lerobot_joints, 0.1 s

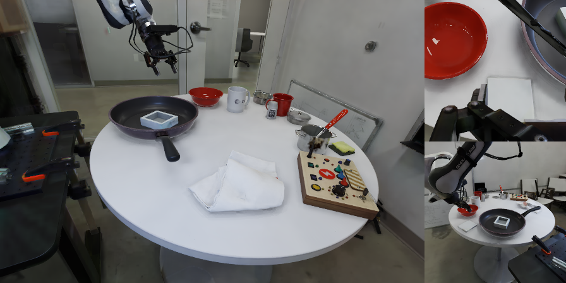R joints 27 45 19 -89 -51 105 -42, 555 328 132, 23 -57 -79, -93 -38 1, 88. Camera 321 -599 368, 39 76 -52, 90 -42 6
{"j1.pos": 27.2, "j2.pos": 45.1, "j3.pos": 19.4, "j4.pos": -89.1, "j5.pos": -51.3, "j6.pos": 105.4, "j7.pos": -42.2, "grip.pos": 100}

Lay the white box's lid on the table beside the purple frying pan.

{"j1.pos": 27.3, "j2.pos": 45.5, "j3.pos": 19.3, "j4.pos": -88.7, "j5.pos": -51.5, "j6.pos": 106.0, "j7.pos": -42.1, "grip.pos": 100}
